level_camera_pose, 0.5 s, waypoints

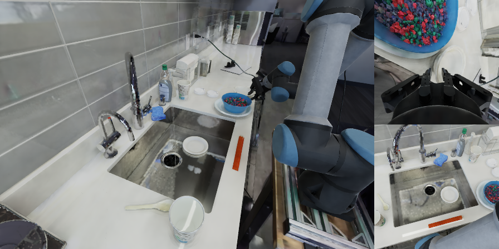R 437 478 961, -21 81 55, -29 -58 76, 30. Camera 698, 3 60 80, 100 -4 0
R609620490479581555471442576030

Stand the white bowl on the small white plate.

R609622491479581554471442576030
